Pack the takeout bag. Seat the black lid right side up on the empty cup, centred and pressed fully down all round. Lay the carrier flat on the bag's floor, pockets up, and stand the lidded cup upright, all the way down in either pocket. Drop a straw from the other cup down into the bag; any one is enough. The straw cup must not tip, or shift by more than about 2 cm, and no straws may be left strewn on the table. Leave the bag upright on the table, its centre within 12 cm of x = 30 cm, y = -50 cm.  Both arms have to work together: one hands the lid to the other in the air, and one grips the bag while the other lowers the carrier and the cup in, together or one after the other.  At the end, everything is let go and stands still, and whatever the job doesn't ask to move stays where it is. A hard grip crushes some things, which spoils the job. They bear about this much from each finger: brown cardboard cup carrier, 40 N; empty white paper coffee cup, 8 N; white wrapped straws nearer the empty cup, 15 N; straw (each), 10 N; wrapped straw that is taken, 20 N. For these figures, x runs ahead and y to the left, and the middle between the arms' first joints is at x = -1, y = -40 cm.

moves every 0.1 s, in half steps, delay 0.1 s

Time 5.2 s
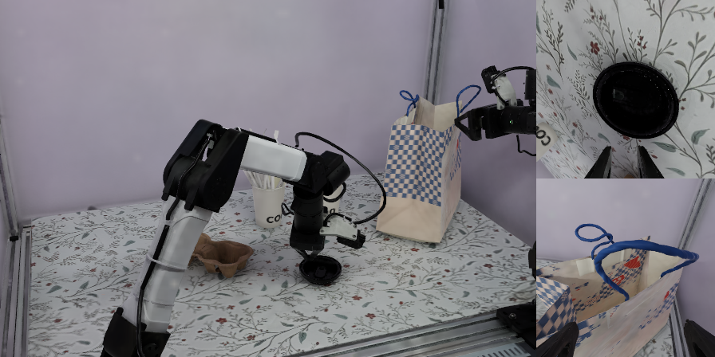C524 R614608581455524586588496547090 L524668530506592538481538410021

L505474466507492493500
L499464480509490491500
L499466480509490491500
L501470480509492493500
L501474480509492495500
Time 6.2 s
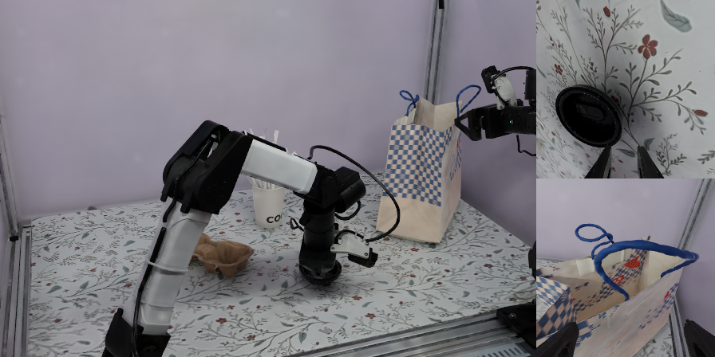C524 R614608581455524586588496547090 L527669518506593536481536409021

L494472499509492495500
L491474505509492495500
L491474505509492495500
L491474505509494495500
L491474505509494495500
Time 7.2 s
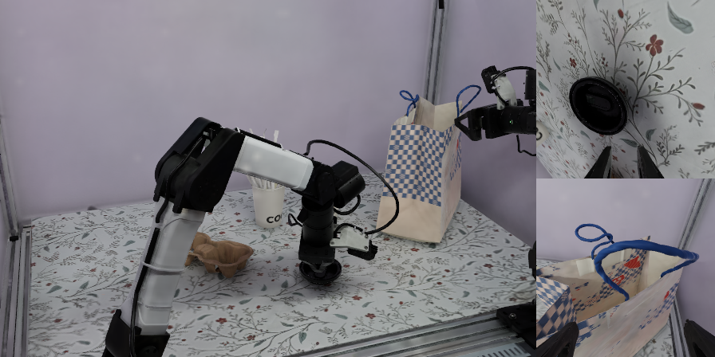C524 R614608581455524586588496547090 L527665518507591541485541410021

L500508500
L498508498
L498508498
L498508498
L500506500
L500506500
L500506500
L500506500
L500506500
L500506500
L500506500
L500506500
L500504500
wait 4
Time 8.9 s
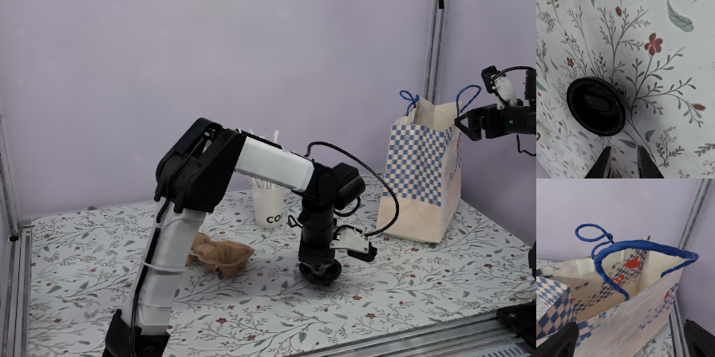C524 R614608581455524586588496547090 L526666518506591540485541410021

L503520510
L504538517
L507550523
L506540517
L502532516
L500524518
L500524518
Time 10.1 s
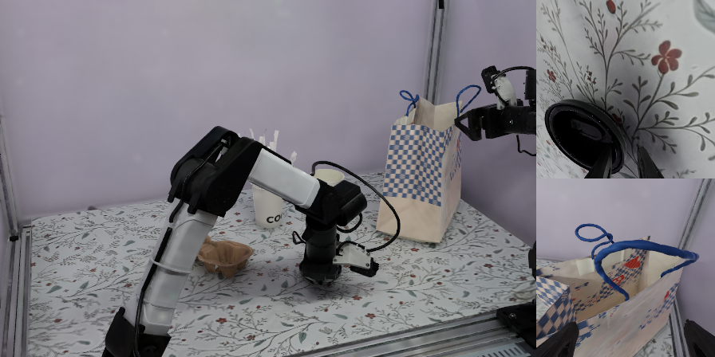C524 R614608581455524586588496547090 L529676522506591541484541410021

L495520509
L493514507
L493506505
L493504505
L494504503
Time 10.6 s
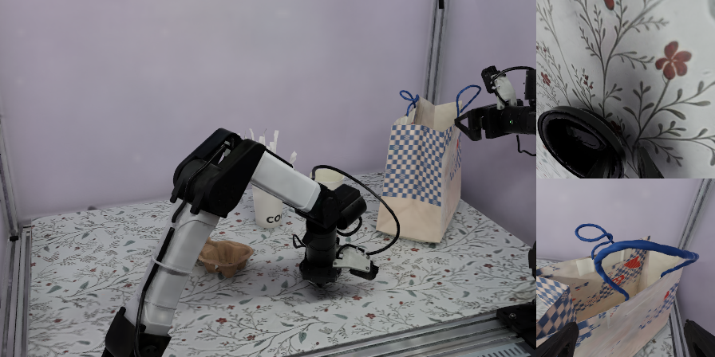C524 R614608581455524586588496547090 L529679523506591541484541410021

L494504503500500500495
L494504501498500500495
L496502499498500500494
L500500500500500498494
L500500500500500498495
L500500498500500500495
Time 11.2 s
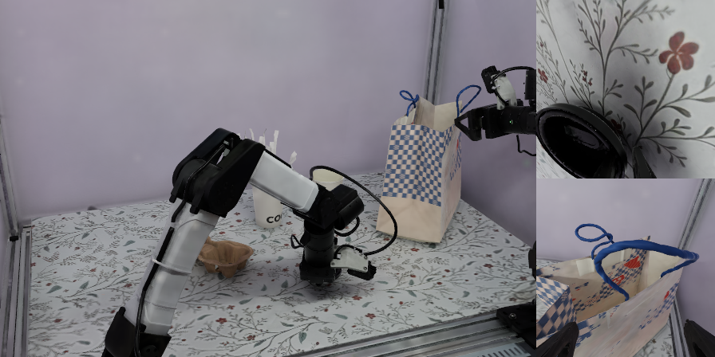C524 R614608581455524586588496547090 L528679524506591541484541410012

L500496500500500500495
L500496498500500500495
L500498498500500500495
L500498498500500500507
hold
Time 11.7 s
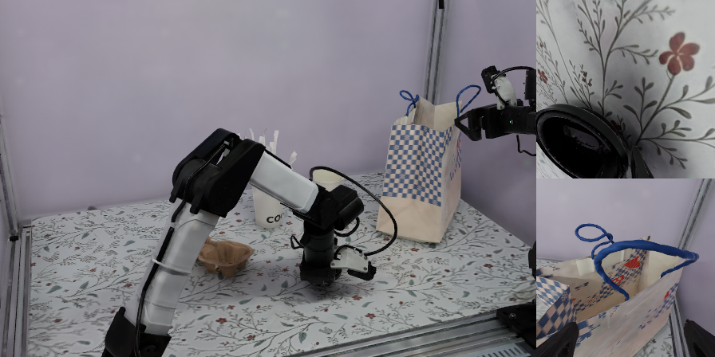C524 R614608581455524586588496547090 L528679524507591541484541410010

hold
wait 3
R483492488491496509492 L500468498
R467482475479492519492 L500438500500498498500
R469480476479494519495 L500434500
R458466470476490525500 L503406506506492489500
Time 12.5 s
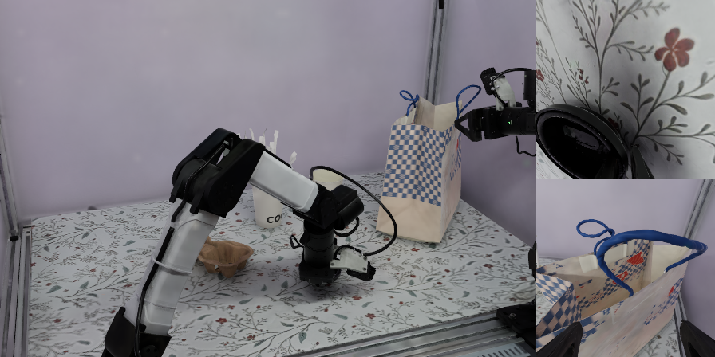C524 R613608579453528584588501548083 L527679523505592539484540410010

R454464468474490527500 L508386515513484480500
R458470468474490525500 L510390515513484478500
R448468465470488526500 L511384524518476470500
R442472464464488527500 L508388527521468464500
R428470462456484528500 L506390529522462459500
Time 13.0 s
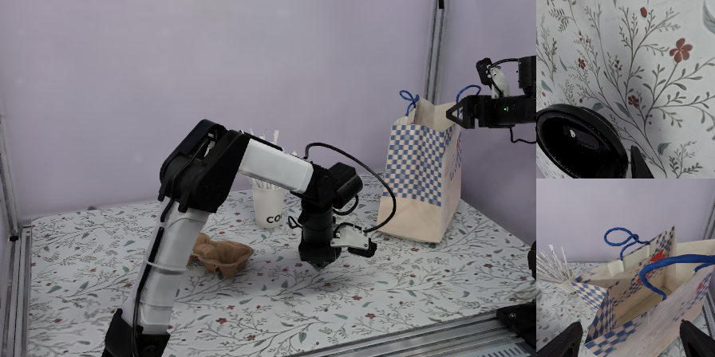C524 R605603574445532577584519551083 L528666523510590543492544410010

R422466461454482528500 L506390533523460453500
R420468463450484528500 L506396533523458449500
R416472464448484525500 L505404535523458449500
R414474466446482523500 L507406537525460447500
R413472468447482521500 L507404539526460445500
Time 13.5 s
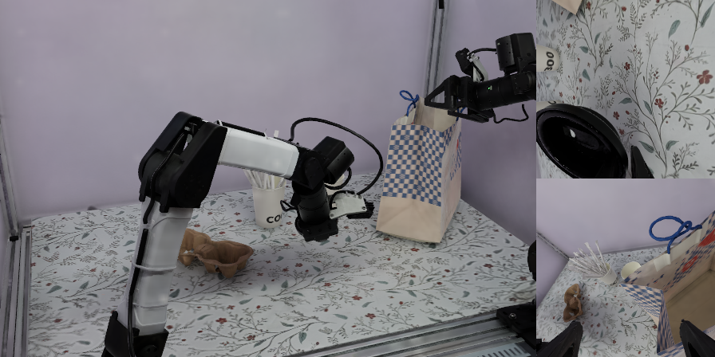C524 R590597569432541560573544552083 L528652526520582554521550416010

R413472470447484521500 L507402541528462443500
R410472468447482519500 L506396543528462441500
R410472468445482517500 L506394543528464439500
R409470470446482515500 L507392541528464439500
R437478473458488512500 L503410535523472451500
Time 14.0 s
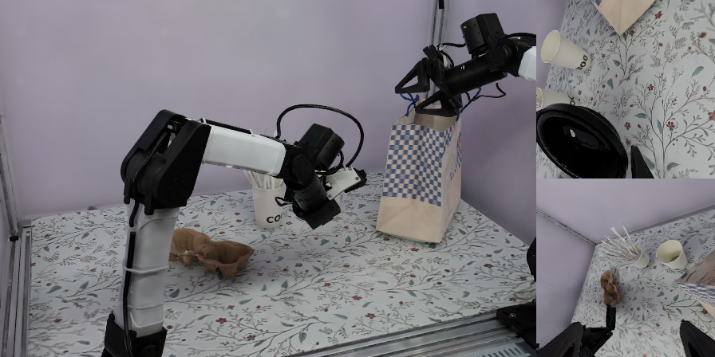C524 R572593566422549539562565544083 L529641529529570565549548427010

R437480471458488511500 L503408535525472451500
R434478469456486510500 L503406537525474449500
R441472476466488510500 L500416532522476457500
R433476475462486509500 L499408534523476453500
R431482473457486508500 L499400534525476447500
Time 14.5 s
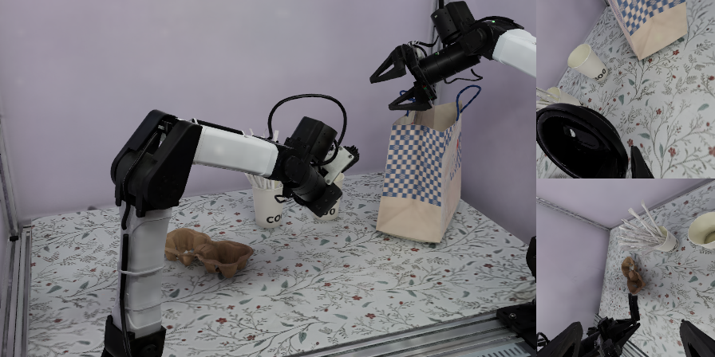C524 R559590564417551521556577532083 L530633533535558574566540437010

R441476474465486507500 L498410528522480455500
R433478473460484509500 L496404530525480451500
R430480468457484506500 L496396530525478447500
R441476472465486507500 L494408527523480453500
R434478469461484507500 L494400527523480449500
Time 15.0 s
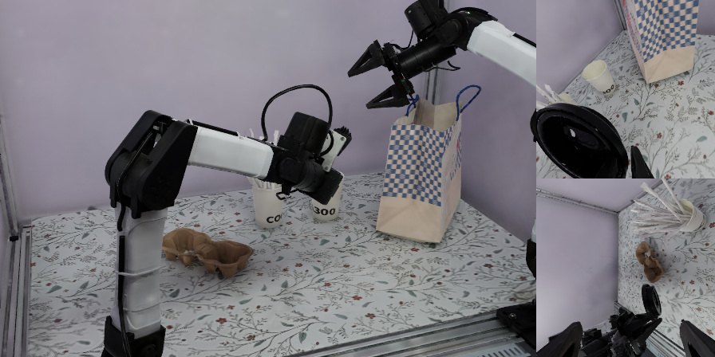C524 R546586562414551505551584520083 L531626536539545581579529446010

R432482465455484506500 L494396527526480445500
R443478470463486507500 L493406525523484451500
R464488471471488504500 L491398525525484447500
R492496473480494499500 L491390525526482441500
R501488478488496500500 L490380527529482435500
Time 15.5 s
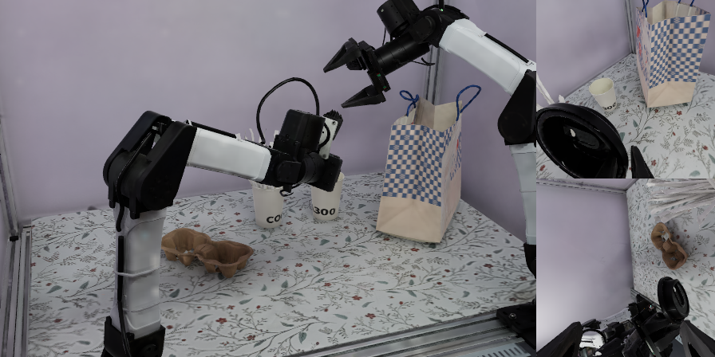C524 R535585560413548490548588507083 L531618539541531586587515453010

R500484482494496503500 L490376527530482429500
R500486484494496503500 L488376527530484427500
R498488486496496503500 L486384526530486429500
R500490488496496503500 L487410520524488445500
R499492490 L487424520521490450500
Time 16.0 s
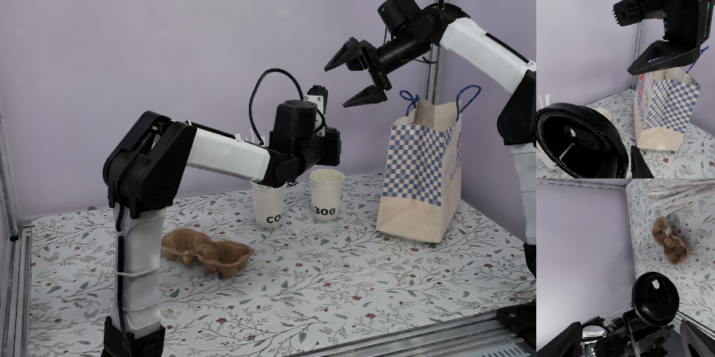C524 R535584559413548489547588504083 L531603542541506591591491460010

R499496494 L489438521516492454500
L491442521516494456500
L492450517515494464500
L492448515515494466500
L490446513514494468500
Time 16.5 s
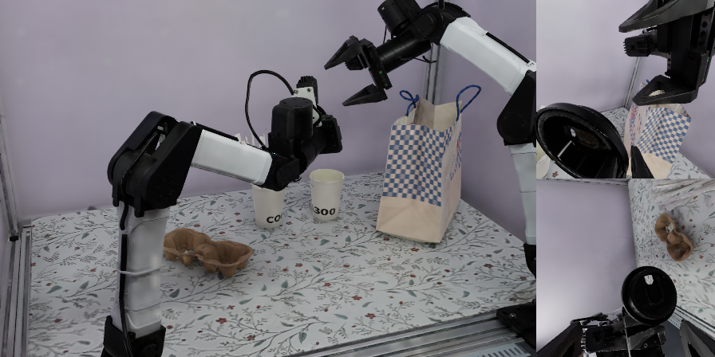C524 R535583557412546487546589504083 L531597544539494592589477461010

L490446513514494468500
L492446513514496468500
L492444513514496468500
L490442513514496468500
L490444513514496474500
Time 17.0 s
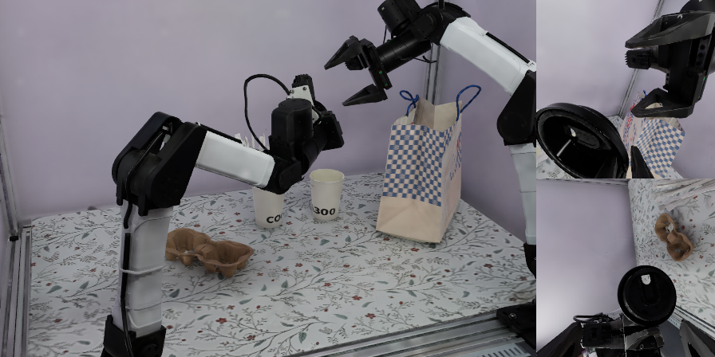C524 R535583557412546487546589504082 L531594545537486592586467460010

L490448511513496478500
L491454509513496482500
L491460509510496485500
L491462507510496485500
L491464507508496487500
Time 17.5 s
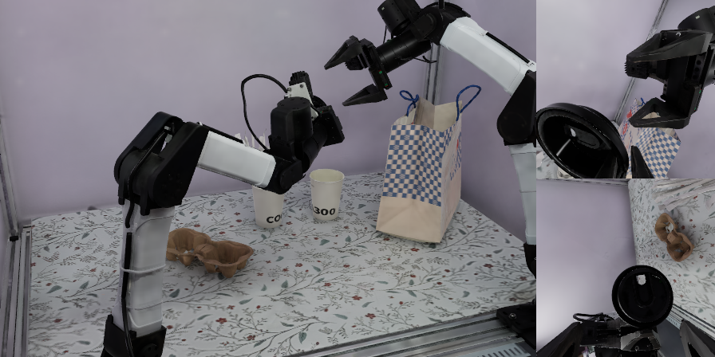C524 R535583557412546487546589504082 L531591546536482591584464460010

L493468507508496489500
L496478503505496493500
L498490502
hold
L502504500
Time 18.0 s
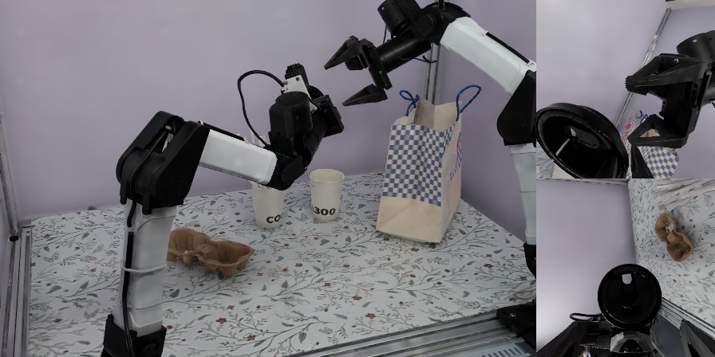C524 R535583557412546487546589504082 L529587547532476592583460461010

L502506500
L504504499
L504504499
L502504498
L502504498
L502504498
L502504498
L502504500
L502504500
L502504500
L502504500
L502504500
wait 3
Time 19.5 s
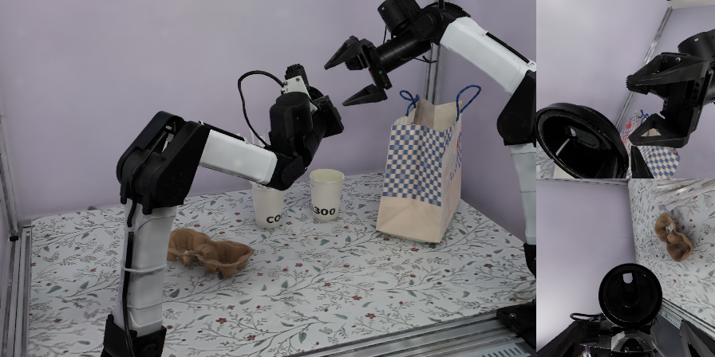C524 R535583558412546487546588504082 L529587547532477592583460461010

hold
R480512495507492505500
R463522491511486510500
R455524488513482512500
R456510484516482516500
R461494487518482519500
R465494487516484518500
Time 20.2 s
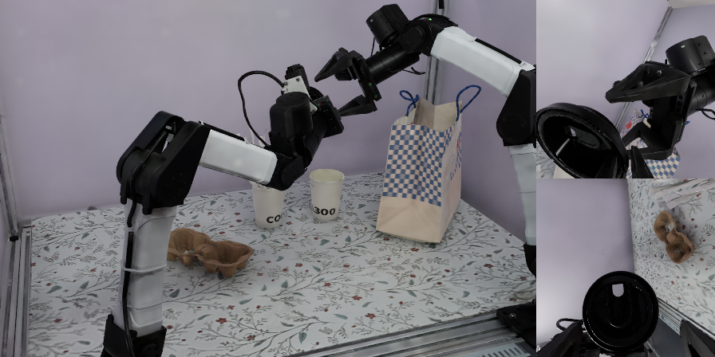C524 R529590557413546484546589508082 L529587547532477592583460461010

R472492486514484516500
R476494487510486513500
R478494487509488511500
R478498487507490509500
R478504487505490507500
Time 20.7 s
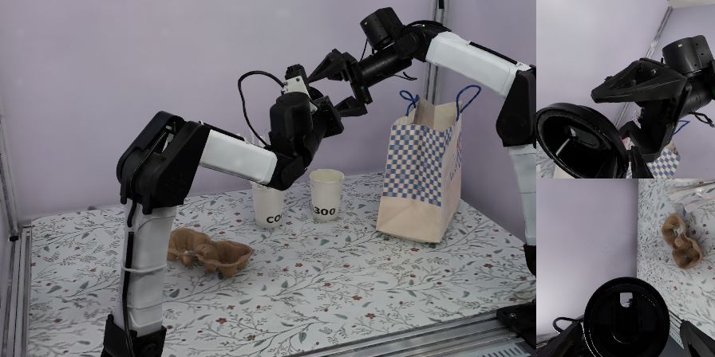C524 R525590556411542482540590515082 L529587547532477592583460461010

R478508487503490506500
R481506491503492504500
R487506494503494504500
R491502495501494504500
R493500495501494504500
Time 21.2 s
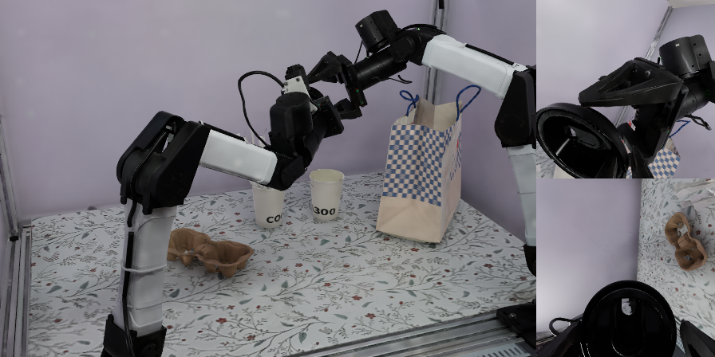C524 R523591555411541481539591516082 L529587547532477592583460461010

R495498493501494504495
R495498493501494504495
R495500493501494504490
R495502495502496502490
R497502496502496502490
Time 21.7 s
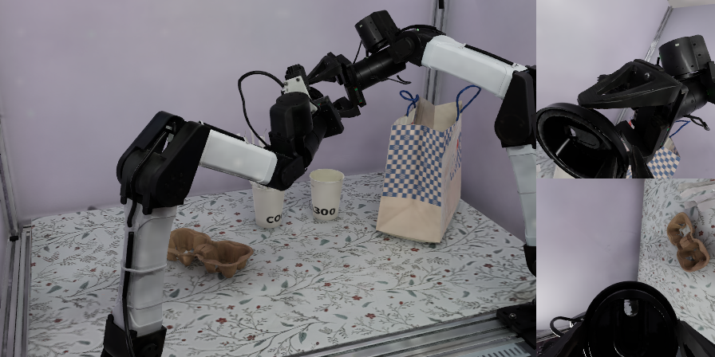C524 R522590555411540480537591517074 L529587547532477592583460461010

R499500496500498500490
R499500496500498500495
R499500496500498500495
R499500496500498500495
R499500496500498500505
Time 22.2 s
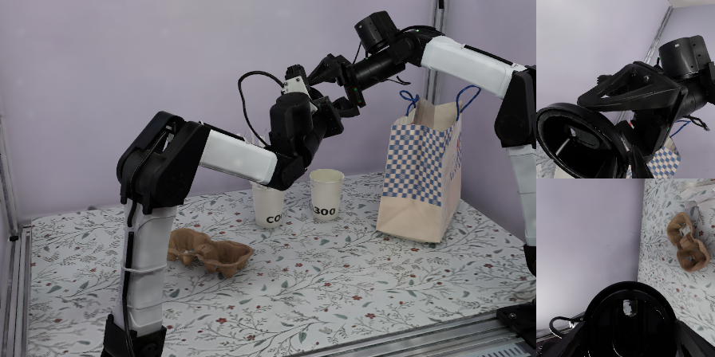C524 R522591555411540480537591518072 L529587547532477592583460461010

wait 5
L500498498500502500521
L500498498500502500521
L500498500500500500515
R507494509
R509492509
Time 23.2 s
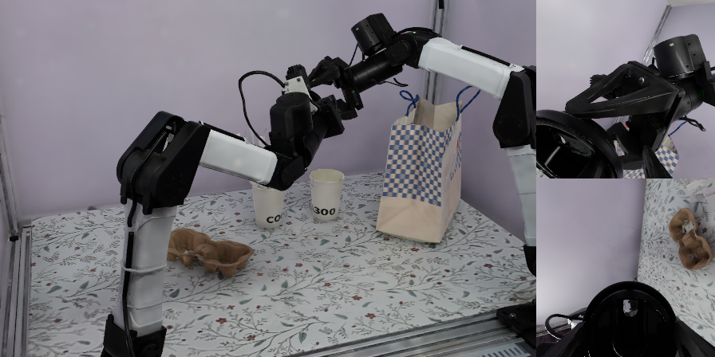C524 R521591553411540477536591519072 L530587547533477592583461460030

R509492509
R507494509 L488506472
R505494505 L477514444
R505494505 L469518433
R503496504 L461504418501498496500
R503496504 L455488413503496492500
R503496504 L454490423501494494500
R511522524511510491500 L446510438488492496513
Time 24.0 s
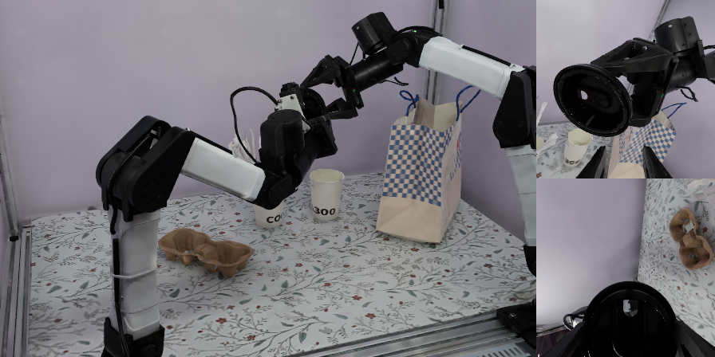C524 R521591553411540477536591519072 L526594536535482592584462461030

R517546541521518483500 L438530453476488501513
R524566558532522474500 L433556471461486507508
R530582563537524467500 L433572485450486511500
R534590565539522463500 L437586500444486513500
R536594565542520461500 L436600510438484514500
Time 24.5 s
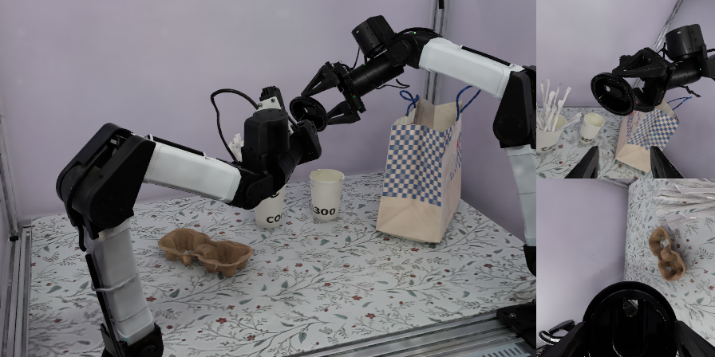C524 R523598560414551491548584525072 L517597528532495595585457470043

R538592566542518459500 L433596517438482512500
R539592568542516457500 L433580515440482508500
R539588568542514457500 L438572512443484504500
R539594568542514455500 L438572510443484504500
R541602568541512453500 L440576512441482502500
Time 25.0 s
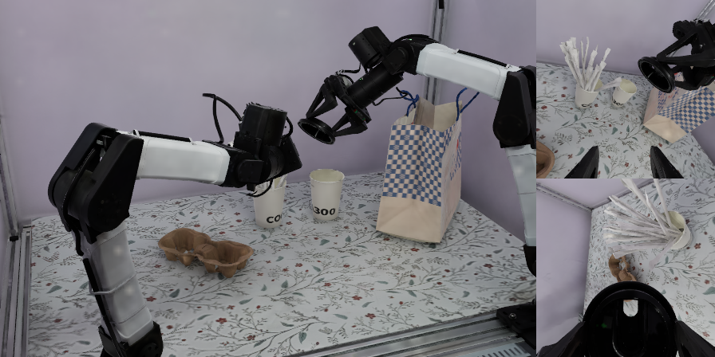C524 R529610570427567514567565536072 L506612531522529593589456493043

R539604570539510451500 L442582512439480502500
R537598570539508451500 L444590513439480502500
R537598572539506451500 L444590509439478502500
R541600568539504449500 L443584506441476500500
R543596568539504449500 L443578506444474498500
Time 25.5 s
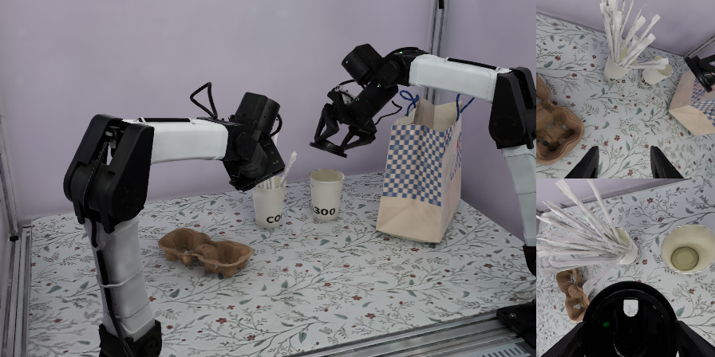C524 R536625581448579532583538542072 L497623536513558580589457517043

R547590569537502449500 L441574504444472498500
R549586571537502449500 L441574504446472499500
R535566553527500461500 L441572502446470499500
R525546538520500472500 L441572500446468499500
R515526526514500484500 L440570498448466499500
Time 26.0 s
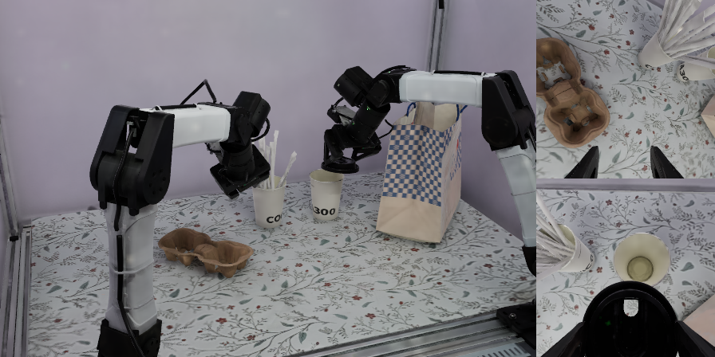C524 R543637589469583546589508545072 L488635541503580560583464543043

R509518519510500489500 L440568496448464499500
R508520515507502493500 L438568494450462499500
R506522513505502493500 L439566492449462501500
R505522509503502494500 L441562490453462502500
R503516506 L446556485457466504500
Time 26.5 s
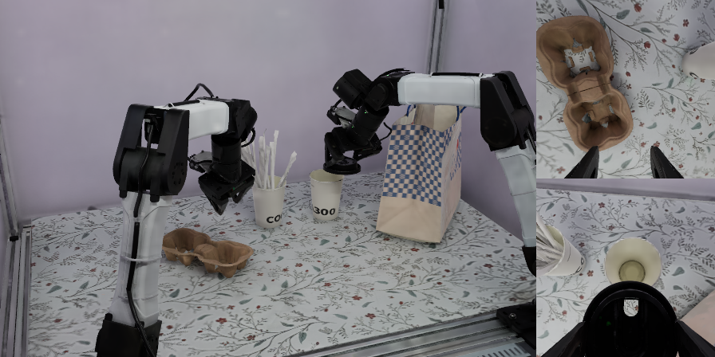C524 R544639592472582550589503545072 L479646545496593537570477567043

R501508504 L452546481463470505500
L465530477471478504500
L469524478475482505500
L470520480479484505500
L470520484479484505500
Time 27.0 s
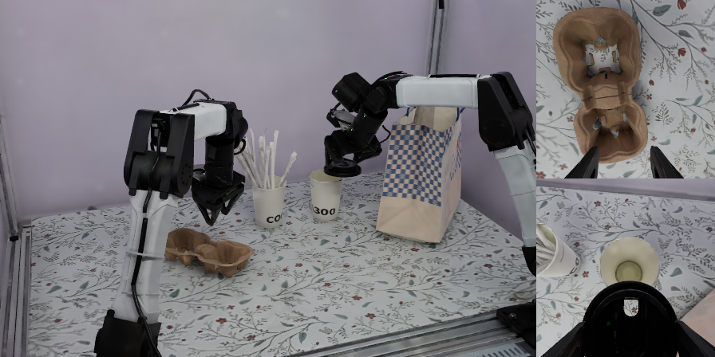C524 R545640592474582551589501545072 L474653546493597522560487579043

L470524484479484507500
L470522484479484507500
L470522482481484508500
L470520482481486508500
L472516480483488506500
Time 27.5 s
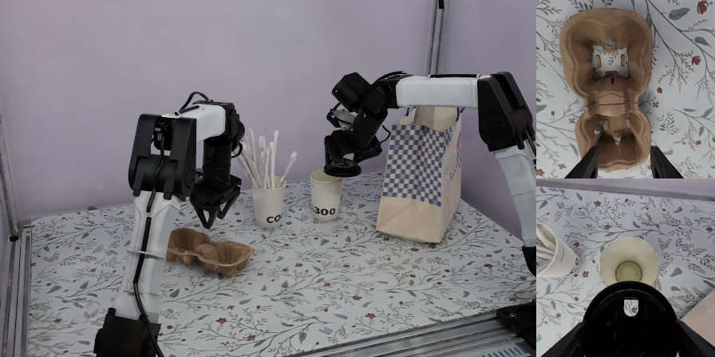C524 R545640592474582551589501545072 L471656547491598515554493584043

L476510481485492506500
L481508479487494506500
L482504481489494505500
L484506482491496505500
L484506482491496505500
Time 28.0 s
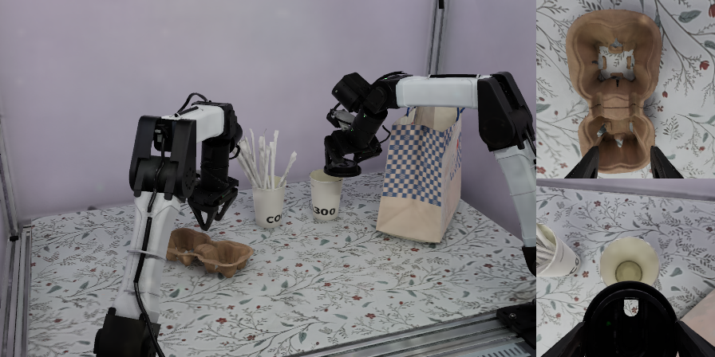C524 R545640592474582551589501545072 L470657547490599512552495585043

L484506484491496505500
L487506488493498505500
L489506492495498505500
L494502497
hold
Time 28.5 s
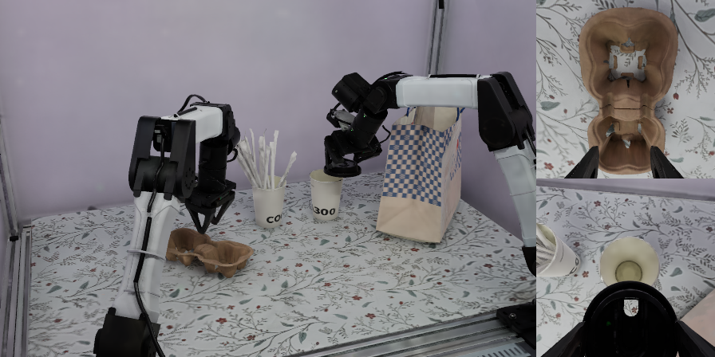C524 R545640592474582551589501545072 L469658545489599507550499586043

L498498502
hold
hold
hold
hold
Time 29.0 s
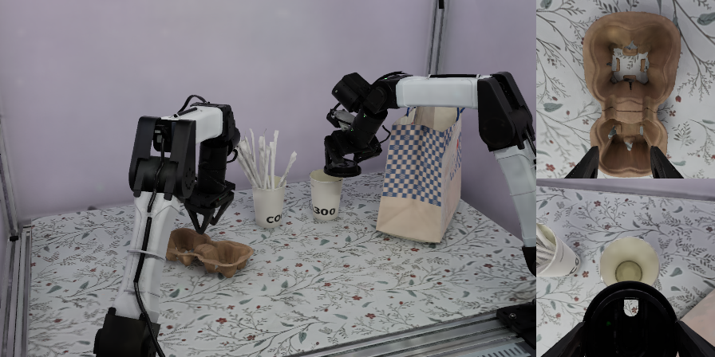C524 R545640592474582551589501545072 L468658545487599507550500587043

L504498503
L504498503
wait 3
R489506525 L499524508
R475512549502500500500 L496548512
R466518570 L494568513500502498500
R466526574502498500500 L492578511
R472526559 L490568513
